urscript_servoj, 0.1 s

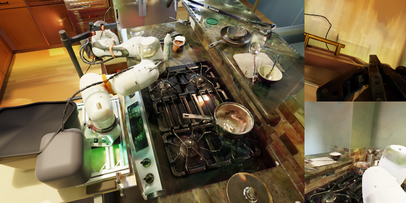R joints 13 79 78 -123 -85 126 112, -50 590 201, -28 24 -93, -32 89 32, 1. Camera 144 -530 1105, 12 58 -80, 98 -20 0
servoj([0.2261, 1.3856, 1.3645, -2.1539, -1.4848, 2.2022, 1.9503])
rq_move(253)

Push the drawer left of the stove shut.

servoj([0.3212, 1.4185, 1.3391, -2.1096, -1.4534, 2.2062, 2.1273])
